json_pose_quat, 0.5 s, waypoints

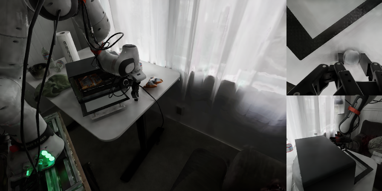R 530 87 13, 0 0 -100, 68 73 0, 35. Camera 168 -574 640, 41 65 -63, 81 -58 -7
{"arm": {"position": [0.530, 0.087, 0.013], "rotation": [0.002, -0.365, -0.931, -0.001], "gripper": 0.035}}

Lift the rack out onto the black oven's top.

{"arm": {"position": [0.507, 0.109, 0.137], "rotation": [0.085, -0.475, -0.874, -0.064]}}
